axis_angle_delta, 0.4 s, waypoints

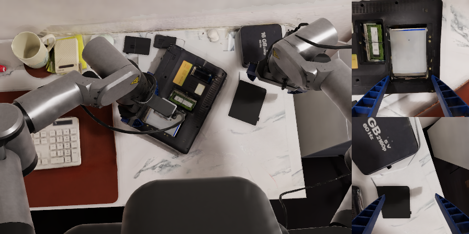R 407 -279 54, 0 0 -100, -39 -92 0, 96. L 363 57 56, -13 -19 -97, -86 50 2, 79. Camera 117 -7 1188, 19 -1 -98, -5 -100 0

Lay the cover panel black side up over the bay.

right position: -2.6 4.8 -1.8; rotation: 0.07 0.49 0.87 0.8; gripper: 9.5
left position: 0.0 0.1 2.0; rotation: -0.33 -0.44 -0.84 0.1; gripper: 8.0
